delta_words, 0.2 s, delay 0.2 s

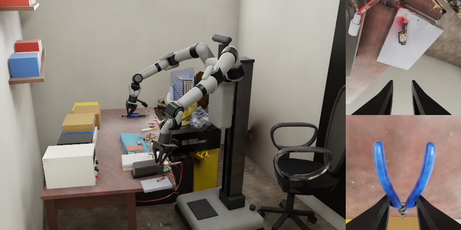R -299 756 2090, -27 96 -8, 23 -1 -97, 32. L -63 709 1320, -24 94 -25, 71 0 -70, 22. Camera 822, 0 34 94, 100 0 0

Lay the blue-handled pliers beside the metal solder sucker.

R right 15 down 14 away 43 tipaway 1 cw 4 close 17 L right 0 open 1
